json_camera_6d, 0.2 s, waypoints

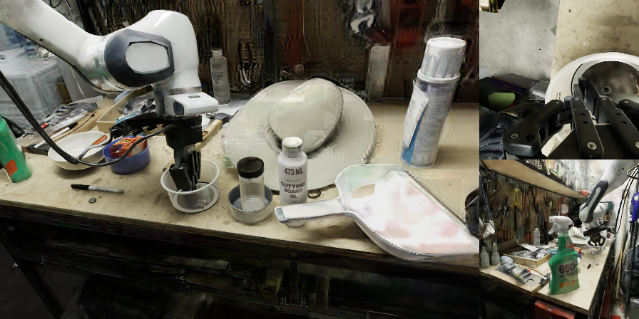R -98 78 662, 8 97 23, 14 -24 96, 13. Camera 449, -8 -83 -56
{"arm": {"position": [-0.098, 0.078, 0.662], "rotation": [-0.987, 0.041, 0.153, 0.139, -0.238, 0.961], "gripper": 0.013}}

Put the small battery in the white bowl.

{"arm": {"position": [-0.096, 0.082, 0.667], "rotation": [-0.984, 0.045, 0.173, 0.157, -0.250, 0.955], "gripper": 0.014}}
